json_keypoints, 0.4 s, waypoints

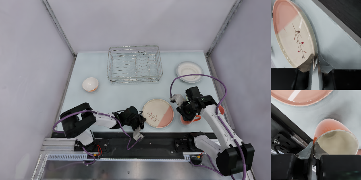R 140 -259 104, 15 24 -96, 75 -66 -5, 4. L 155 -23 18, 2 -75 -66, -36 61 -71, 8. Camera -176 11 955, 52 2 -86, 1 -100 -2
{"right": {"points": [122.0, -288.0, 219.2, 131.1, -251.3, 104.6, 149.1, -267.1, 103.5]}, "left": {"points": [152.2, 67.9, 97.0, 149.5, -14.0, 8.2, 159.7, -31.2, 28.3]}}

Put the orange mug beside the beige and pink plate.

{"right": {"points": [123.9, -288.0, 215.3, 145.5, -248.1, 103.7, 160.8, -261.0, 103.9]}, "left": {"points": [151.4, 66.1, 99.6, 146.0, -12.0, 6.2, 161.3, -37.6, 36.4]}}
